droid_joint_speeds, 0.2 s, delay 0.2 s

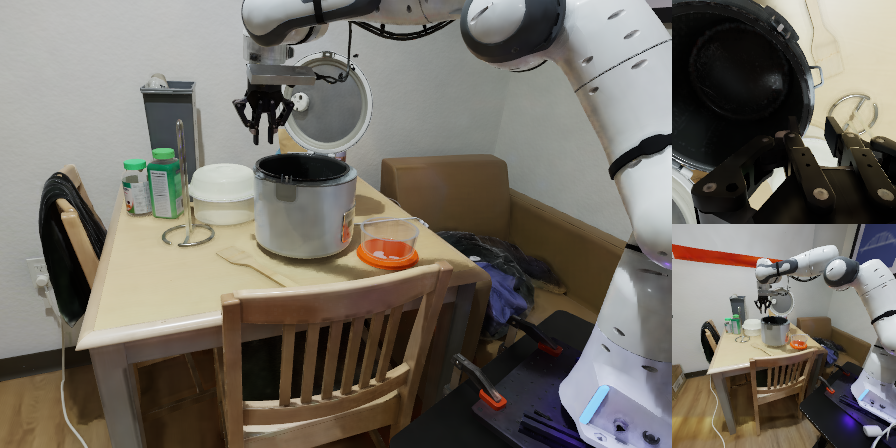R joints 6 39 9 -62 -10 108 30, 762 143 290, 13 -4 -99, 27 96 0, 29. Camera -63 650 506, 68 -62 -40, -65 -75 5

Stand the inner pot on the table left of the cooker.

[0.01, 0.01, -0.01, 0.01, 0.01, 0.00, 0.00, 0.66]
